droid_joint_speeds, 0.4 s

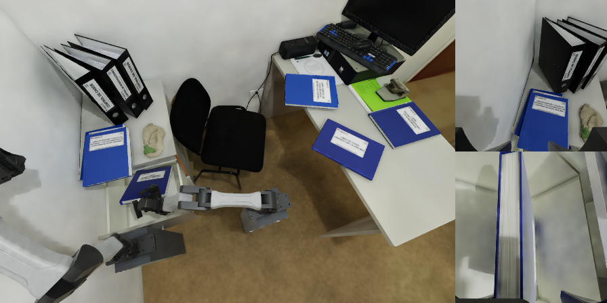R joints 72 180 126 12 29 -37, 291 241 -215, 67 47 -58, 69 -11 71, 72. L joints 34 74 111 -68 20 11, 267 424 405, 87 17 -47, 20 -98 1, 46. Camera -92 -87 906, 41 -12 -91, -29 -96 0

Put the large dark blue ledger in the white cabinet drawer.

[-0.01, 0.01, 0.05, -0.05, -0.03, 0.05, 0.01, 0.00, 0.00, 0.00, 0.00, 0.00, 0.00, 0.37]
